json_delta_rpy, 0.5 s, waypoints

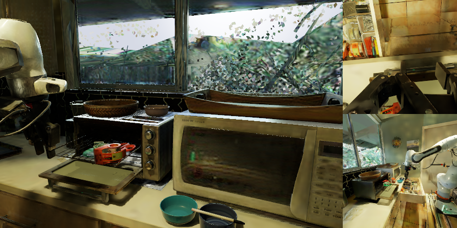R 411 26 225, 16 4 -99, -2 100 3, 47. Camera 38 -591 447, 86 48 -17, 49 -87 0

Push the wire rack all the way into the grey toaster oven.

{"arm": {"position": {"x": 68.3, "y": 31.0, "z": -6.4}, "rotation": {"roll": 0.1, "pitch": -17.0, "yaw": 3.3}, "grip": 0.00}}
